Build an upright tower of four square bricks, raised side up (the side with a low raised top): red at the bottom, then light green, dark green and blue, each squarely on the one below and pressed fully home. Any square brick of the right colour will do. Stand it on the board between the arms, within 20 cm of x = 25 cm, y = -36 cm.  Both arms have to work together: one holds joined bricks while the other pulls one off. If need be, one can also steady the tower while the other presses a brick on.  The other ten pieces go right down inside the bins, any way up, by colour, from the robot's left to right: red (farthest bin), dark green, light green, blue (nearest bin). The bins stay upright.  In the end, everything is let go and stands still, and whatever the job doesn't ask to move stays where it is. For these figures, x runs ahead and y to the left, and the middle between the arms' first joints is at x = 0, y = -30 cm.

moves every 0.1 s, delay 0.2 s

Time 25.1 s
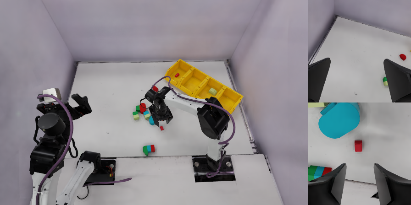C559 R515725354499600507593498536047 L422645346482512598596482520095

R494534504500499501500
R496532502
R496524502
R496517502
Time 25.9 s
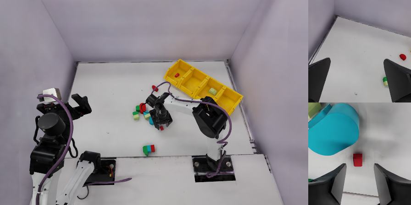C559 R515734354498600508593499536047 L422645346482512598596482520095

R498510501
R498506500
R499502500499499500460
R499499500499499500460
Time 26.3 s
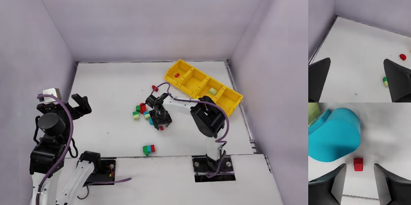C559 R514737354498600507593499536047 L422645346482512598596482520095

R499499500499499500465
R499499499499500500487
R499499500499500500487
R499499500499500500487
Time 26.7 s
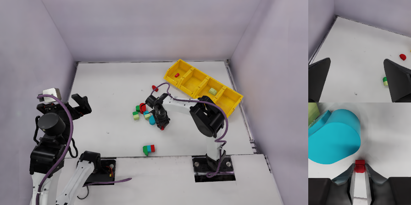C559 R514737354498600507593499536014 L422645346482512598596482520095

hold
hold
hold
hold
hold
